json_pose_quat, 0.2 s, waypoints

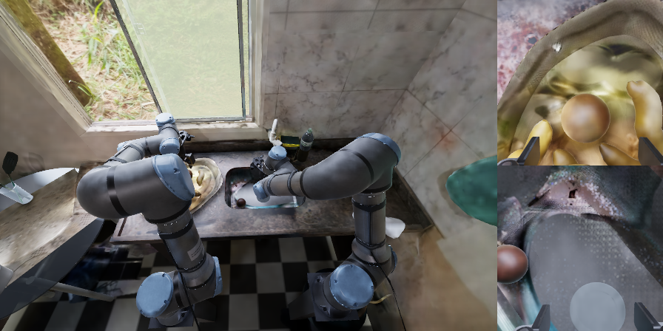R 544 -65 102, 7 23 -97, 78 -62 -9, 79. L 597 350 236, 0 0 -100, -26 -97 0, 88. Camera -100 15 1060, 64 -2 -77, -3 -100 -1
{"right": {"position": [0.544, -0.065, 0.102], "rotation": [0.090, -0.896, -0.427, -0.082], "gripper": 0.079}, "left": {"position": [0.597, 0.350, 0.236], "rotation": [0.000, -0.992, 0.129, 0.000], "gripper": 0.088}}

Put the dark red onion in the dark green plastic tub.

{"right": {"position": [0.493, 0.016, 0.074], "rotation": [0.114, -0.912, -0.389, -0.055], "gripper": 0.078}}
